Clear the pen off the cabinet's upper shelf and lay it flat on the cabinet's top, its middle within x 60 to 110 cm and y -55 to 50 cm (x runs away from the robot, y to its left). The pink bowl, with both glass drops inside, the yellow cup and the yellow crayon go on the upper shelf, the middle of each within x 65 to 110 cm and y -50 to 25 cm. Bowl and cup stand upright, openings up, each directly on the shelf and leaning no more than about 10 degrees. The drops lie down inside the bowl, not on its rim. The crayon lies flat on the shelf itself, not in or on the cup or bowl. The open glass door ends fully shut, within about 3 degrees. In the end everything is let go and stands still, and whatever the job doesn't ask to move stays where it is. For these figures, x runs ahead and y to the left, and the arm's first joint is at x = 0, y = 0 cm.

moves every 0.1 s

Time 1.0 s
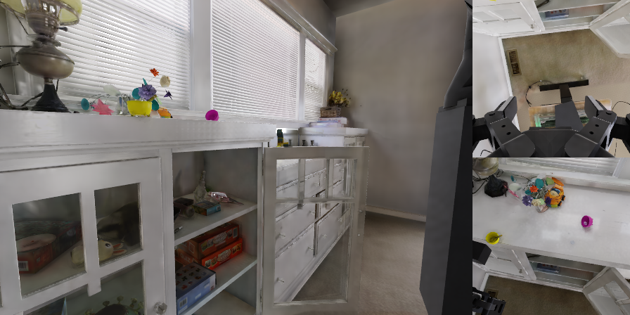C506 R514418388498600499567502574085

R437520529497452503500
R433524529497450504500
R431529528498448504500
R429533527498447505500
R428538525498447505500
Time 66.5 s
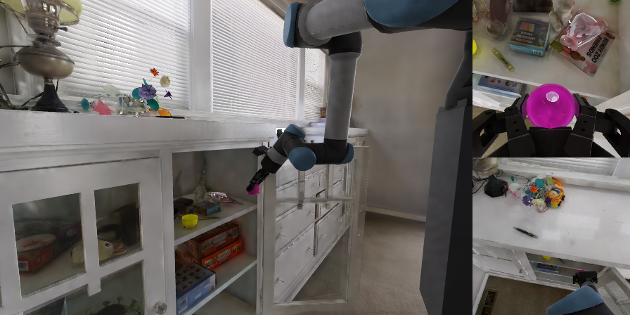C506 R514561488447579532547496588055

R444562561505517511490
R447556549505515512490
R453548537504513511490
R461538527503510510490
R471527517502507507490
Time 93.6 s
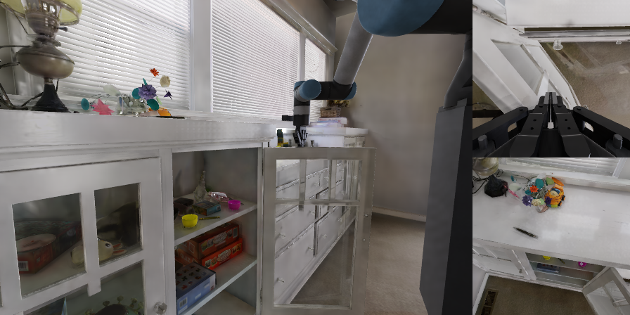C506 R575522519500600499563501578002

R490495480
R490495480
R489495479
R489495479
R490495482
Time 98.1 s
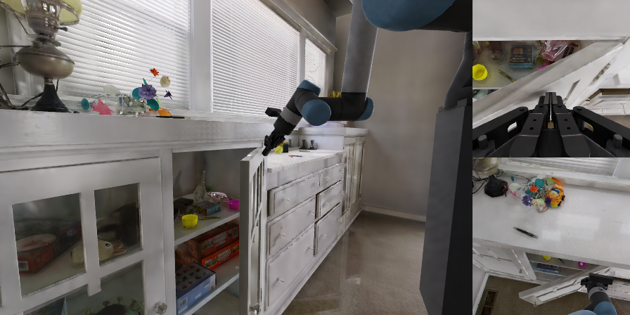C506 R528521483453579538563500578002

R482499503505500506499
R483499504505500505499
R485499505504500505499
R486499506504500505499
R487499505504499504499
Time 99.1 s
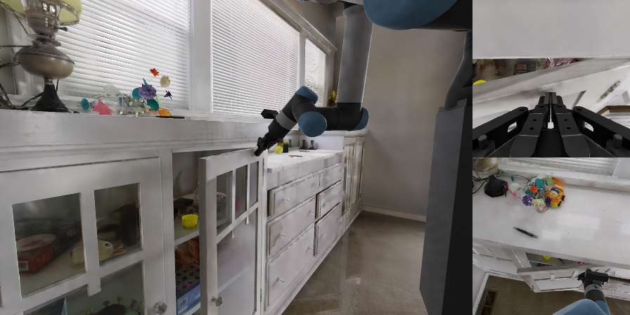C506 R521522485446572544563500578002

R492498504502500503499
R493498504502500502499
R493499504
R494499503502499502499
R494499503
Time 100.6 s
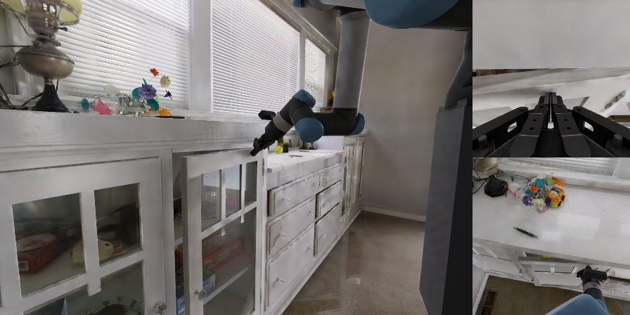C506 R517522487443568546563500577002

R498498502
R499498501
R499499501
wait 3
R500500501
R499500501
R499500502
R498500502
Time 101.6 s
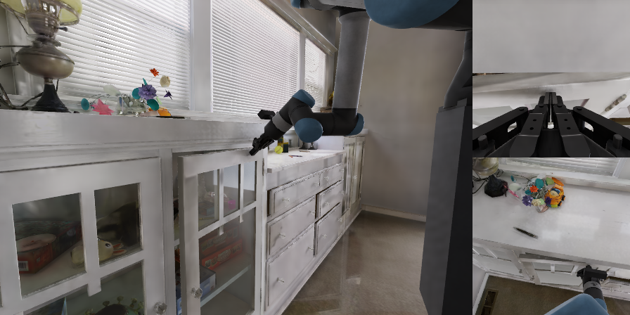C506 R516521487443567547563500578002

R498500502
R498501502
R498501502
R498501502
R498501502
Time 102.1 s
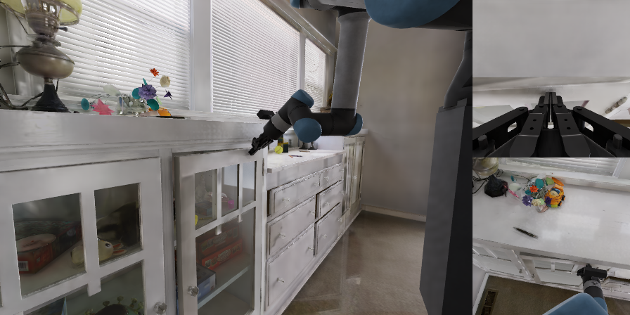C506 R515521488443567547563500578002

R498501502
R498501502
R498501502
R498501502
R498501502
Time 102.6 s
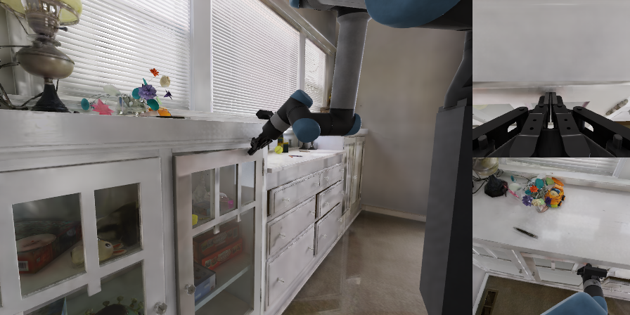C506 R515521489443567547563500578002

R497501502
R497501502
R497501502
R498501502
R500500500
hold
R501500499
R501499499
R502498498
R503498498
R502498498
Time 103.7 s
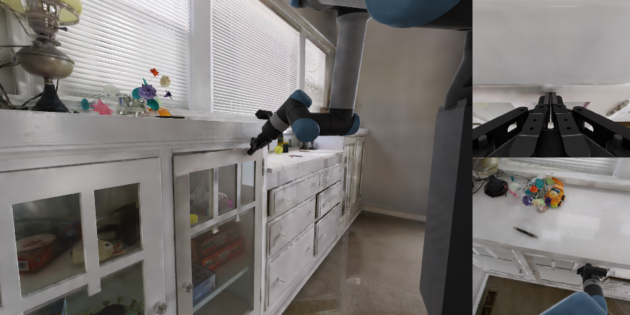C506 R514521489443567547563500578002

R506494496
R509490494
R520477486500500500539
R529466479501500500539
R535459474501500500540
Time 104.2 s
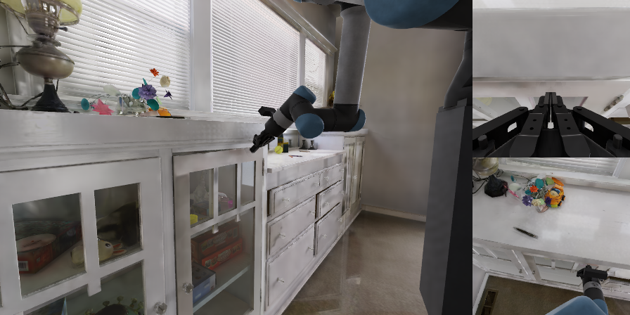C506 R518517485443568546563500578006

R538456472501500500540
R530465478500500500540
R521475485500500500534
R513485491500501500520
R508492496500501500518
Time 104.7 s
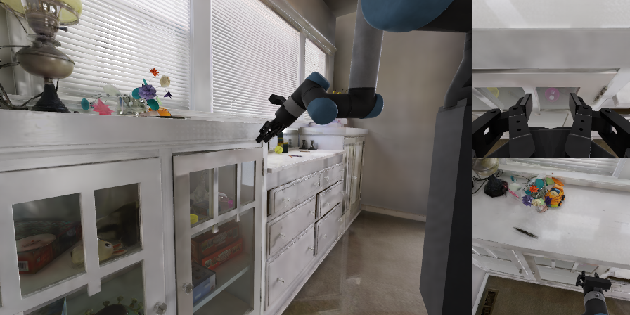C506 R525508479442567546563500578052

R505495498500501500512
R504497500
R503498500
R502499500
R500499500
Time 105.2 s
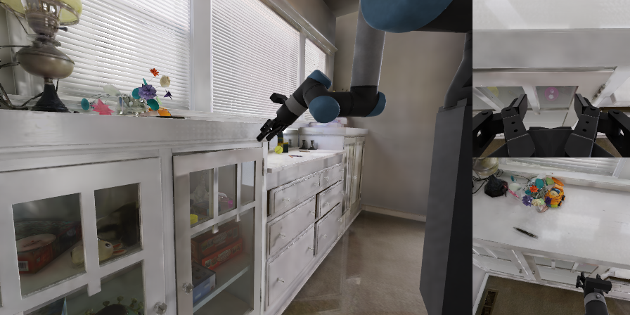C506 R526507479443567547563500577060

R500500500
hold
hold
hold
hold
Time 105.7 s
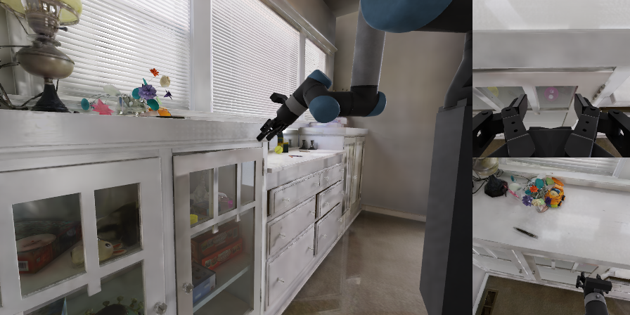C506 R526507479443567547563500577060

hold
hold
hold
hold
hold
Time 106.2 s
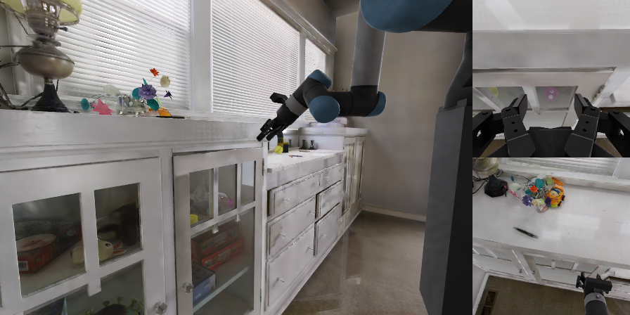C506 R526507479443567547563500577060

hold
hold
hold
hold
hold
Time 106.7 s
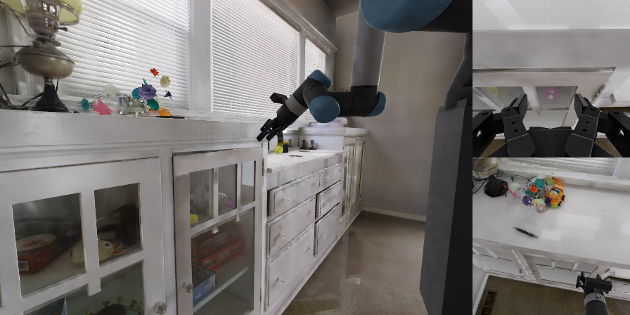C506 R526507479443567547563500577060

done
